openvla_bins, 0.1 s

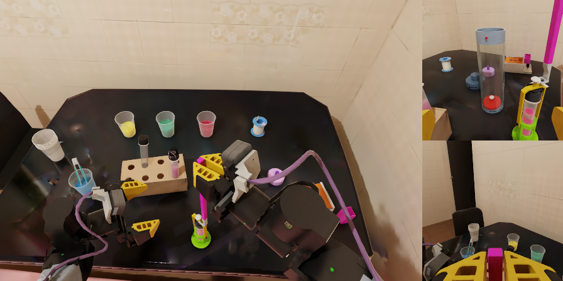R -16 42 463, -73 -58 36, 68 -56 47, 10. L -151 155 647, 91 -30 28, 41 70 -58, 93. Camera 788, 0 -64 -77

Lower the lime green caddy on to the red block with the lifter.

127 128 129 128 128 128 0 128 128 128 128 128 128 255
